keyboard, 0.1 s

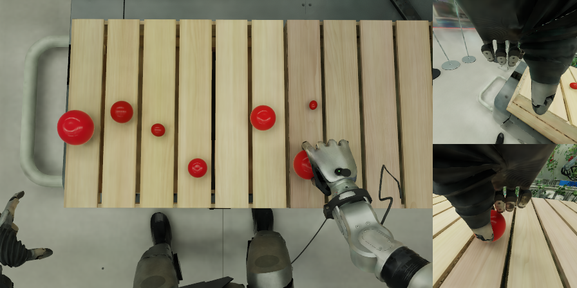R 185 787 56, -2 100 -1, 24 -1 -97, 49, tips -10 -75 136, -12 -142 139, 3 -89 86, 15 -87 85, 32 -94 83. L -307 730 -57, 42 90 8, -47 13 87, 93, tips -9 50 135, -13 165 126, 9 88 86, 22 90 84, 38 96 78. Camera 1105, 1 99 12, 100 -1 0

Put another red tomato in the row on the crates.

R> x47
